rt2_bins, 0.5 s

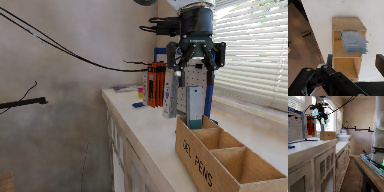R 513 -275 195, -11 -16 -98, 83 -56 0, 71. Camera 163 -463 272, 66 70 -27, 73 -68 0

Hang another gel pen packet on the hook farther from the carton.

0 127 127 120 128 128 128 51
